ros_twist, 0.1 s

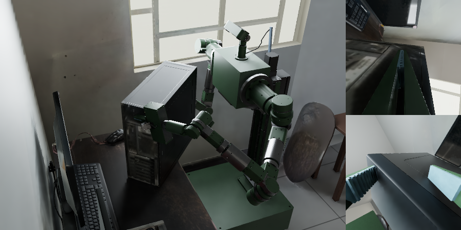R 363 -119 342, 37 74 56, 66 22 -72, 86. L 593 243 373, 48 -85 -22, 17 -15 97, 0. Camera 871 1411 1201, -28 -78 -56, -94 34 0

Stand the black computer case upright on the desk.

right_twist: {linear: {x: -0.011, y: 0.003, z: -0.003}, angular: {x: 0.00, y: 0.00, z: 0.00}}
right_gripper: {position: 0.086}
left_twist: {linear: {x: 0.005, y: -0.007, z: 0.000}, angular: {x: 0.00, y: 0.00, z: 0.00}}
left_gripper: {position: 0.000}
